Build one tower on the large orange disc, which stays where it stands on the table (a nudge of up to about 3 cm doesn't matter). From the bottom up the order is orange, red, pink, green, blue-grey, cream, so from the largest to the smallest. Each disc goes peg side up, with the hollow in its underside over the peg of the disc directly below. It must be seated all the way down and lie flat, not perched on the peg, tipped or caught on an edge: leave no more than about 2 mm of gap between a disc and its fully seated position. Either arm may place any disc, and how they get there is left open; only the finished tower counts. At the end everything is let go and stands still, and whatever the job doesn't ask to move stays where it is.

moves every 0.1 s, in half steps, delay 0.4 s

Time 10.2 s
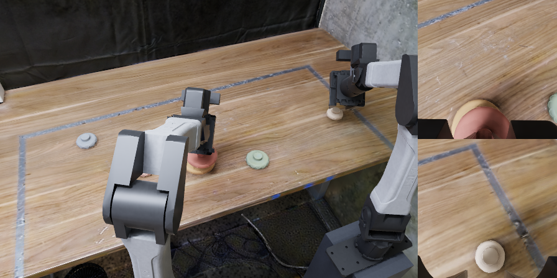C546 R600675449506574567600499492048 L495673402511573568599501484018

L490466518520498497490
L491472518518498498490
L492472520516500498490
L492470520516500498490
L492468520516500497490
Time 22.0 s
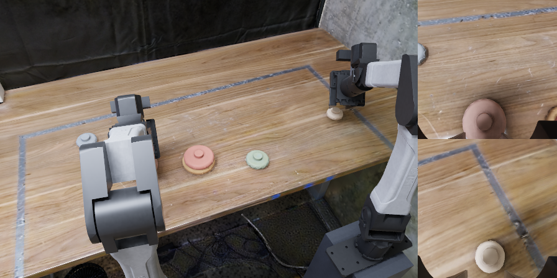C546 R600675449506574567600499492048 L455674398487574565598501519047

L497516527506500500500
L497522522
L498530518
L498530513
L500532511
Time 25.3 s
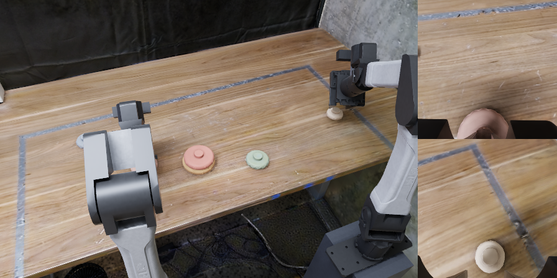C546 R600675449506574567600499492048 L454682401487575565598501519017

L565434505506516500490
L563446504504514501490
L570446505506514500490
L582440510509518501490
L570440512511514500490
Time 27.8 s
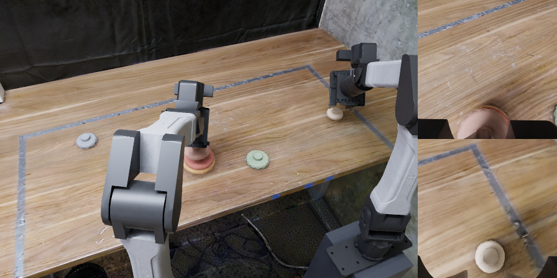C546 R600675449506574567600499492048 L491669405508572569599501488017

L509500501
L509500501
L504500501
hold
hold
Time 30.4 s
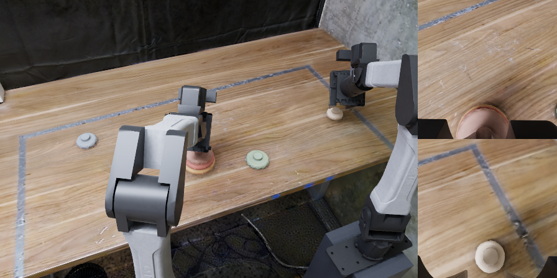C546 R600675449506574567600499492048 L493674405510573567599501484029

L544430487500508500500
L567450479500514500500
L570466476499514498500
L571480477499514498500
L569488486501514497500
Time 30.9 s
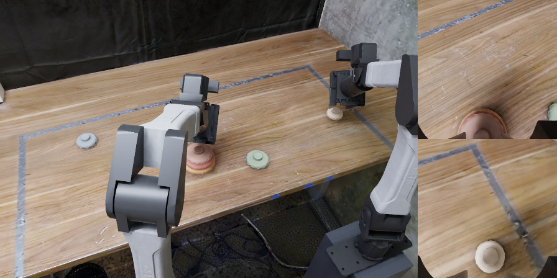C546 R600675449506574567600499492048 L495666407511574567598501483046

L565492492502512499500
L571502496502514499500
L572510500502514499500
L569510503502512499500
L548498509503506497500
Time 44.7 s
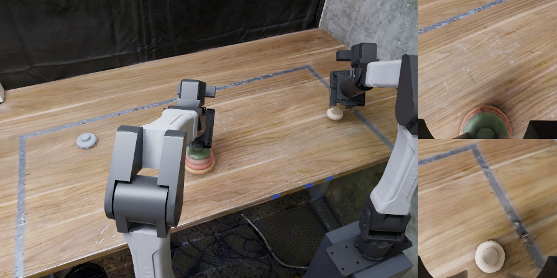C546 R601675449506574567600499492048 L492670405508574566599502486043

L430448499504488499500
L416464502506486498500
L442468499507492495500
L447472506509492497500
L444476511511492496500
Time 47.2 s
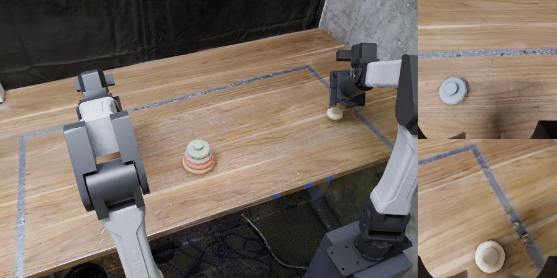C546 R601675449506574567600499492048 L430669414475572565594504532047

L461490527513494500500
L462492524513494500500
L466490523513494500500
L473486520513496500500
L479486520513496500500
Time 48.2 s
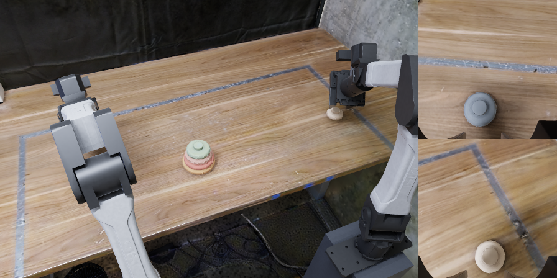C546 R601675449506574567600499492048 L414674417467570564590503542047

L489484517510498499500
L493482515510500499500
L493482515510500499500
L495482515510500499500
L495482515510500499500
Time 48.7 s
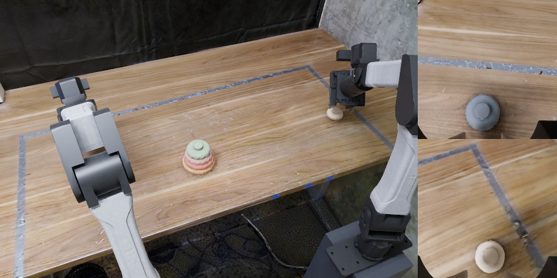C546 R601675449506574567600499492048 L412676418466569563589503545047

L496484514508500499500
L498486511506502500500
L501492508
L503498503
hold
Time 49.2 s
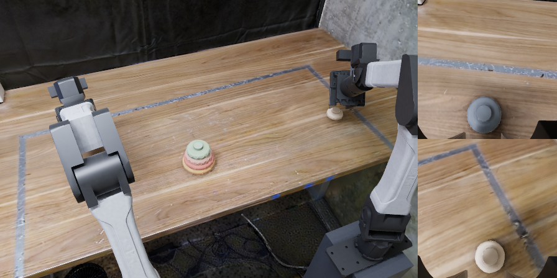C546 R601675449506574567600499492048 L411675419465568564589503546047

L504502499
hold
hold
hold
hold
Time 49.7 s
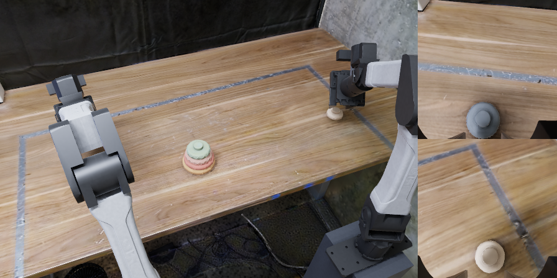C546 R601675449506574567600499492048 L411673420465566566589501545047

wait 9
L490508514
L481514526
L477516531
L481524524
L484524514
L488518508
L493516505
L496516501
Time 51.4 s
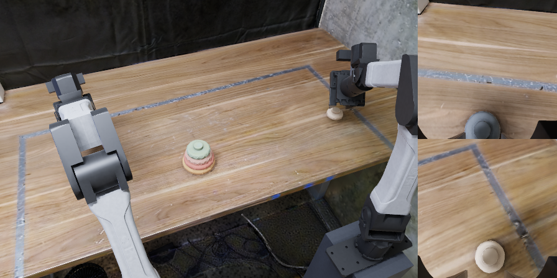C546 R601675449506574567600499492048 L409675425465566567589501545047

L496514501
L496520501500500500492
L496524501500500500492
L496526501
L496526501
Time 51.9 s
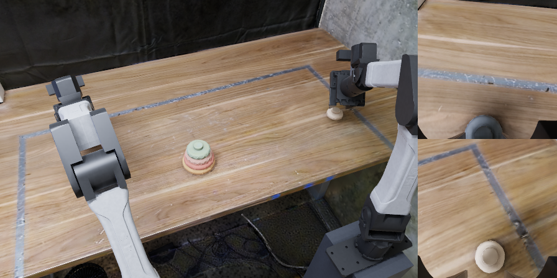C546 R601675449506574567600499492048 L408678426465567566589501546047

L497524499
L499522498
L499520496
L499518496
L499518496
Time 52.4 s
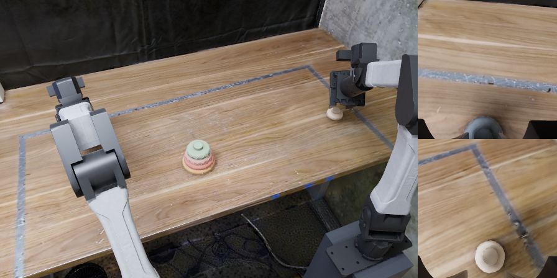C546 R601675449506574567600499492048 L407679426465566566589501546039

L499518496
L499516496
L499512498
L499504498
hold
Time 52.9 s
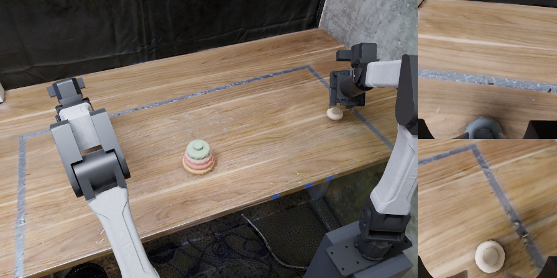C546 R601675449506574567600499492048 L407680426465566566589501546039

L501496502
hold
hold
L500498500501500502461
L500498500501500502461
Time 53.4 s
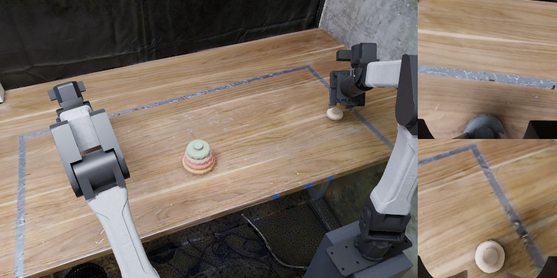C546 R601675449506574567600499492048 L407682426465567566589501546039

L500498500500500500475
L502498499500500500482
L502498499500500500483
L502498499500500500483
L502482499
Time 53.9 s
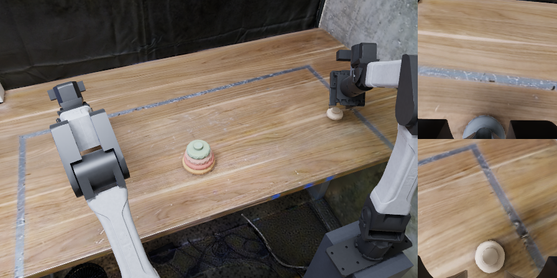C546 R601675449506574567600499492048 L407682426465566566589501546018

L502466499
L508438497
L511412496500504500490
L543386489503512501490
L569360486507518502490
L559370494510516505490
L575396495510518505490
L585436489507520502490
L593468476500520500490
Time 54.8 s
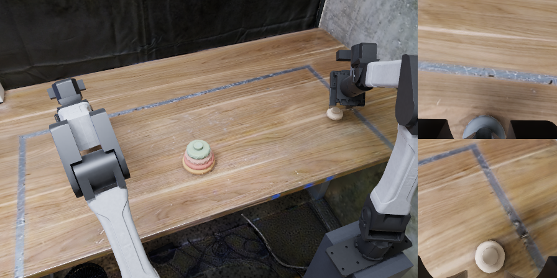C546 R601675449506574567600499492048 L409679423467570564590501544018

L596466479503520501490
L595448488508520504490
L592432491512520504490
L589426494517520505490
L588430492517520505490
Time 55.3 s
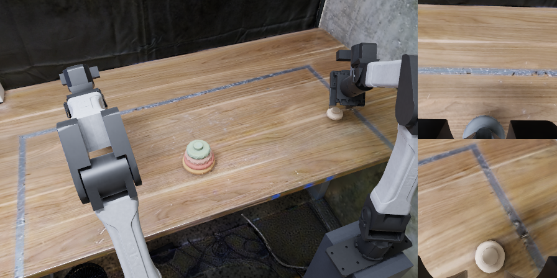C546 R601675449506574567600499492048 L424668420474569568594501535018

L588436492514518504490
L588440492513518502490
L590442492513518502490
L589444488513518502490
L589444488513518502490
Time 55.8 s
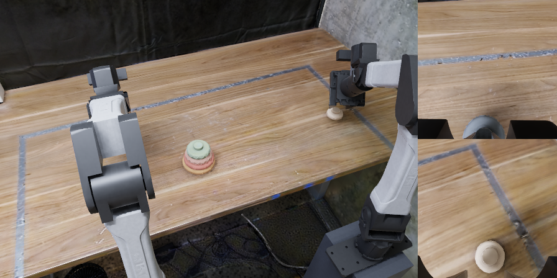C546 R601675449506574567600499492048 L442665415483569570597501523018

L589444488513516502490
L588446486513516502490
L588446484513514500490
L588448484513512500490
L583448484511512500490
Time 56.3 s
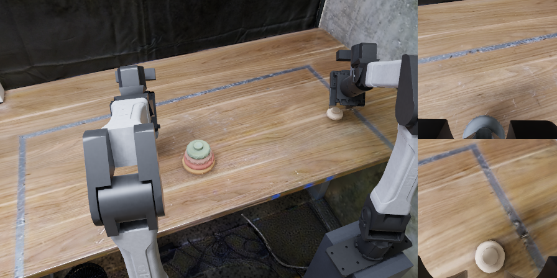C546 R601675449506574567600499492048 L460661412492568573600501509018

L583460482510512499490
L576468480508510499490
L567478479506508500490
L552476486508506499490
L536482494510504499490
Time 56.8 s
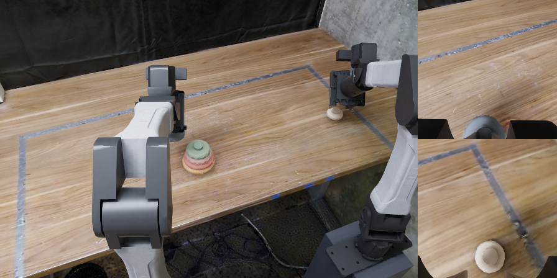C546 R601675449506574567600499492048 L478657409503566575600501496018

L521486499512502498490
L514486504513500500490
L513482508513500500490
L516478509515502499490
L515478512514502497490
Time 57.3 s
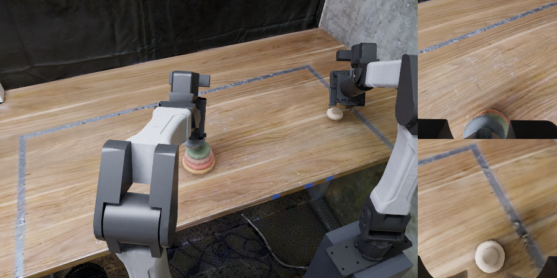C546 R601675449506574567600499492048 L490659405509567573599501488018

L512484509512502498490
L510484509512502498490
L510482509512502498490
L510480509510502499490
L510478509510502499490
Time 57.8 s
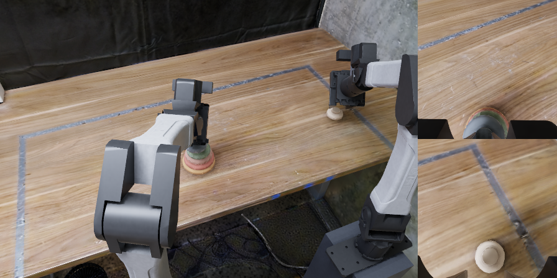C546 R601675449506574567600499492048 L491663404510567574599501486018

L509476507508502499490
L509478507508502499490
L509476507508502499490
L509476507508502499490
L506478506508502499490
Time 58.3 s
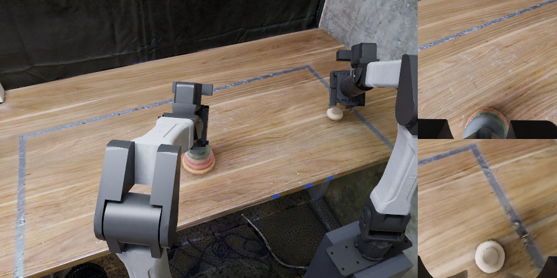C546 R601675449506574567600499492048 L491664404510566575599501486018

L504480505506502500490
L501482504
L501484502
L501488502
L501494502
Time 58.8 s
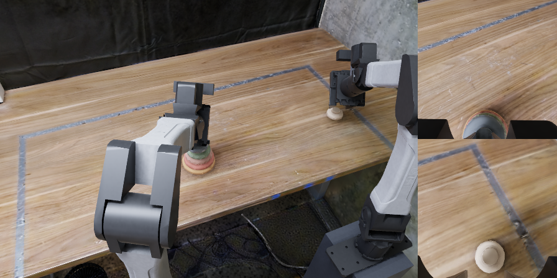C546 R601675449506574567600499492048 L492663405510565576599501486018

hold
hold
hold
L503504503
L504508505498500501490
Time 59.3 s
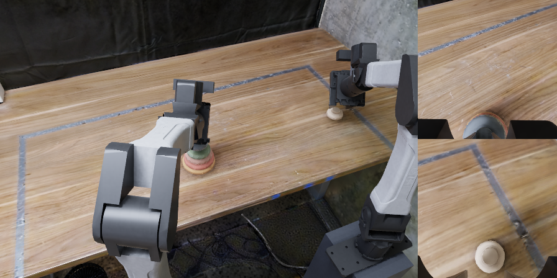C546 R601675449506574567600499492048 L492662405511563577599501485018

L504506505
L501506504
L499508504
L498508505
L498506505
L498506505
L498508505
L498510501
L497512499
L499508498
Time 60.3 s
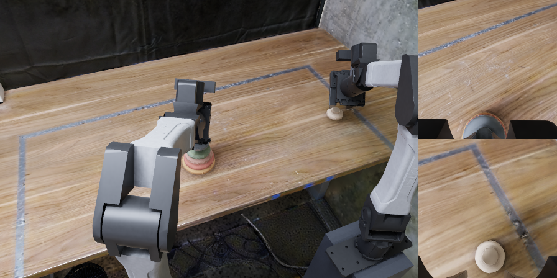C546 R601675449506574567600499492048 L493661405511563577599501485018

L499504498
hold
hold
hold
hold
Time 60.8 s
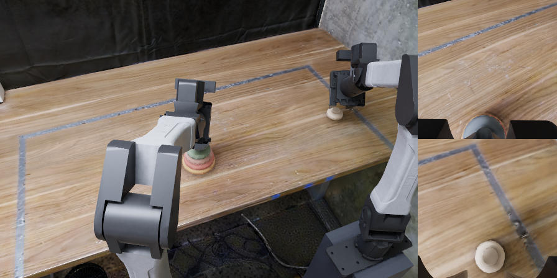C546 R601675449506574567600499492048 L493662406511563577599501485018

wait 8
L497508499
L495514498496500499490
L495514498
L497518497
L497516497496500499490
L497518497
L499522496494500500490
L499518496
L497512497
L497506497
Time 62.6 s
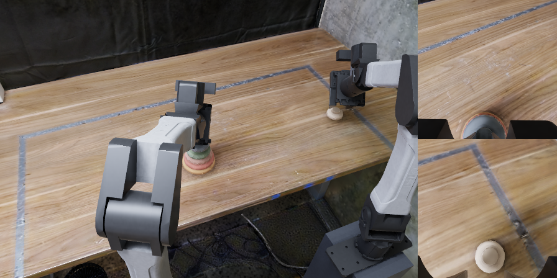C546 R601675449506574567600499492048 L493664406511565575599501484018

L497504497
L497504497
L497504497
L499504496
L499504498
L499504498
L499504498
L499504498
L499504498
L499504498
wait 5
L499494498500500500529
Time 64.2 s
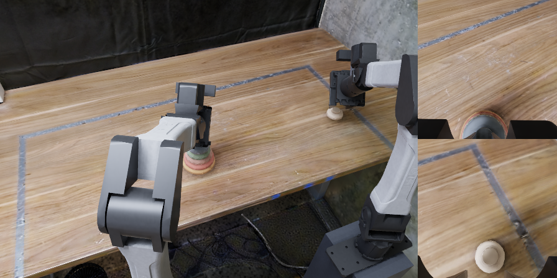C546 R601675449506574567600499492048 L493666405511566574599501484018

L499488498500500500529
L499462498500500500527
L500436500500500500506
L501412496
L499402490508500499500
R505506513 L495416455506500500500
R507510527 L492428429506500500500
R511514537 L491442425506500500500
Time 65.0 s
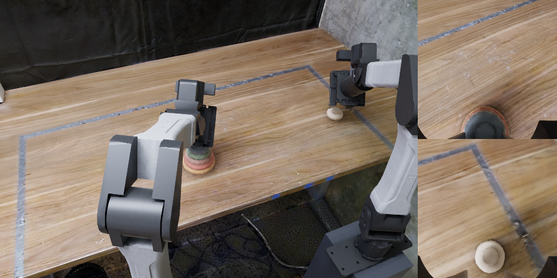C546 R601675449506574567600499492048 L493664405511569572599501484047

R513514536 L489468413
R512510530 L489490408
R509506526 L490502410
R507506525 L490498410
R506506523 L492492416
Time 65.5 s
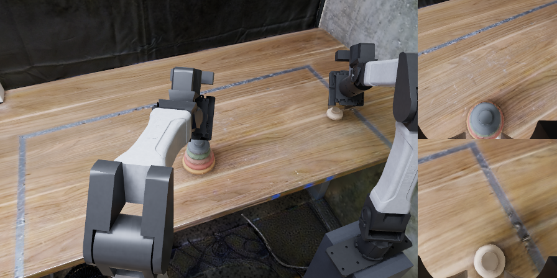C546 R601677451506575566600499492048 L492652398511567574599501484047

R505508520 L493490420
R505506515 L495492443
R505508513504498499495 L496498453
R504510511501498497495 L498504458
R505514509 L497508456
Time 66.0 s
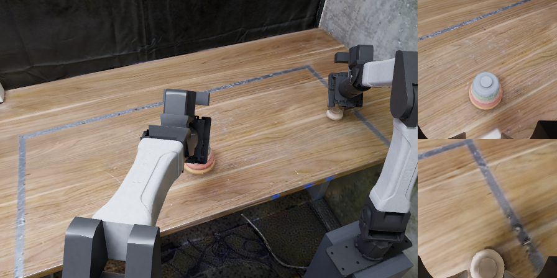C546 R602680453506575565600499491048 L489652379511568573599501484047

R505514507 L499502462
R505510507 L500498468
R505506509 L502498476
R505508507 L502502480
R505510507 L502508482
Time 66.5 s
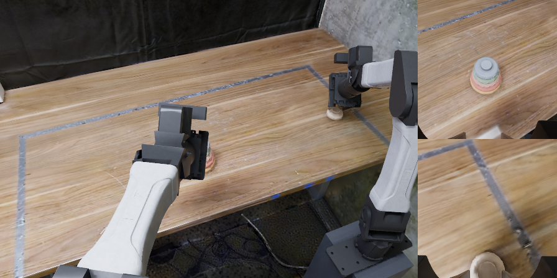C546 R602681454506575566600499491042 L487653370511568573599501484047

R504512505 L503510484
R503514503 L503510484
R503510503 L504500492506502500500
R503510501 L503494497508502499500
R502510499 L504488501508502499500
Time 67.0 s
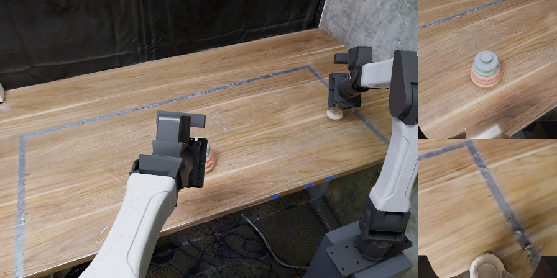C546 R602681455506575566600499491042 L487655366511568572599501484047

R502510499 L504488501508500499500
R502510499 L503488501508500499500
R502510499 L503488501508500499500
R503508497 L505490502506500500500
R501504497 L506494504
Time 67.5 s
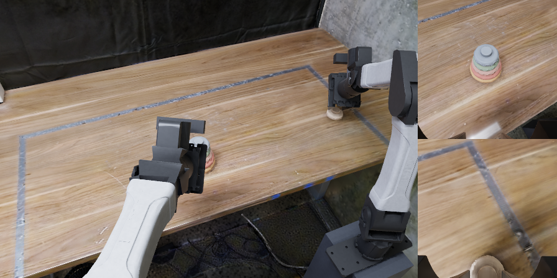C546 R602681455507574567600499492042 L487657364511569572599501484047

L502498506
L498498505
L497500503
hold
hold
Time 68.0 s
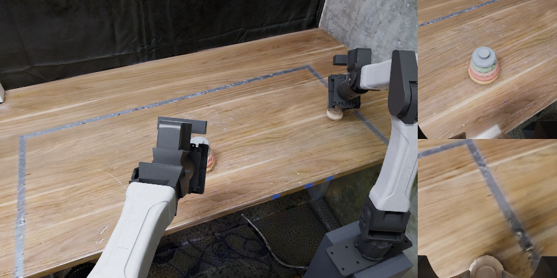C546 R602683455507574566600498492042 L488656364512567573599501483046

hold
hold
R500500500500500500460
R500500500500500500460
R500500500500500500471
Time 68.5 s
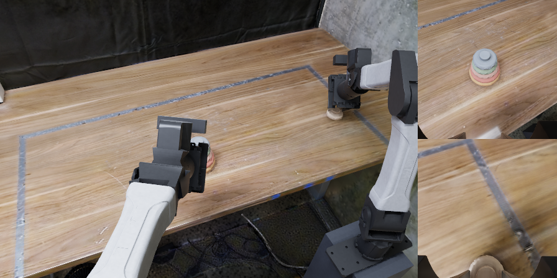C546 R602683455507574566600498492042 L487655365511566574599501484046

R499500498500500500483
R499500498500500500483
R499500498500500500483
R499484498
R499468498
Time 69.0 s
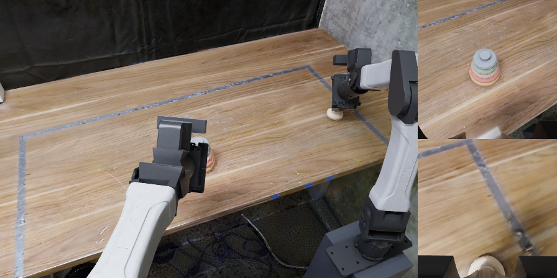C546 R602683455507574567600498492018 L487655365511566574599501484046

R490440495501498502490
R482414490501494502490
R457404481503488501490
R433398479507480502490
R417406474509476501490
R430432480507480502490
R429452472503480501490
R428466464501480502490
R416470455500476500490
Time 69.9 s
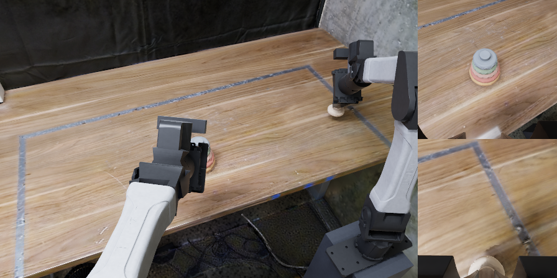C546 R599674451504576565600498495018 L487655365511567574599501484046

R431470461501480502490
R428466464503480501490
R428464464505480502490
R417466457503478501490
R432468464503482501490
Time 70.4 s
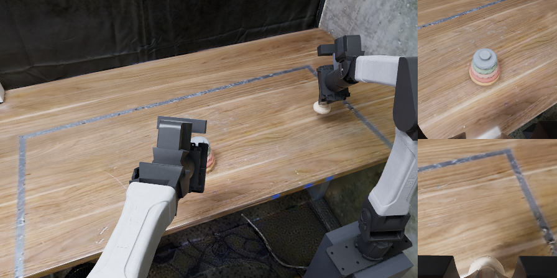C546 R585669447495575566600499509018 L487655365511567574599501484046

R431466465503482501490
R432468462503482503490
R423468455503480503490
R438470462503484503490
R436468461503484503490
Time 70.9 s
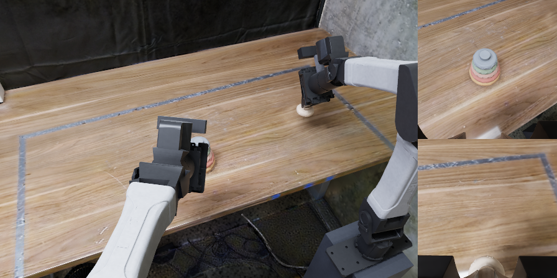C546 R570666441486574565597499523018 L487655365511567574599501484046

R433468460503484503490
R423468455501482504490
R437470460501486504490
R437468460501486504490
R436464461503486503490
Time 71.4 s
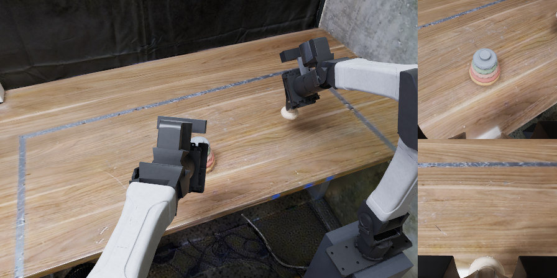C546 R558664435477574564594499535018 L487655365511567574599501484046

R424458459503484503490
R438456469506488504490
R435450472506488506490
R432448475507488508490
R420444471507486508490
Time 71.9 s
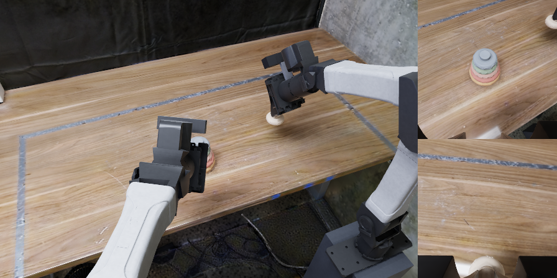C546 R547664429470575560589499546018 L487655365511567574599501484046

R433448477506488506490
R431454473505488507490
R431462471503488503490
R420466466501484504490
R435472472501488502490
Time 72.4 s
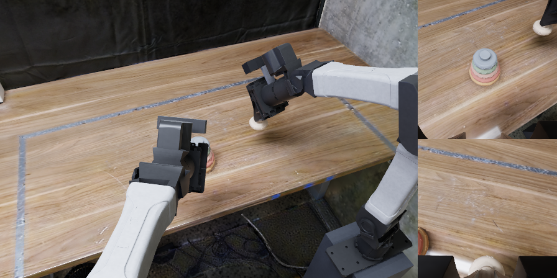C546 R532661421462574555581499558018 L487655365511567574599501484046

R434474470499486503490
R434472468499486503490
R420470464499484503490
R434472470501488504490
R431474467501486504490
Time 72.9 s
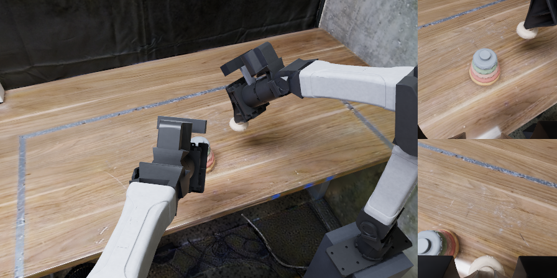C546 R518657415454572552574498567018 L487655365511567574599501484046

R436476469499486503490
R431474471501486504490
R435474472501486504490
R448486472501488504490
R457492479499490503490
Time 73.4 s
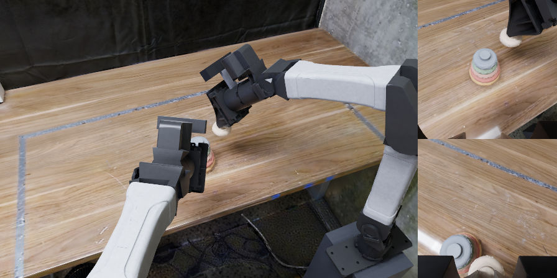C546 R506655409449572546566498575018 L487655365511567574599501484046

R465498485499492503490
R466494488501492504490
R468488488502492506490
R466484488503492508490
R468488492505492507490
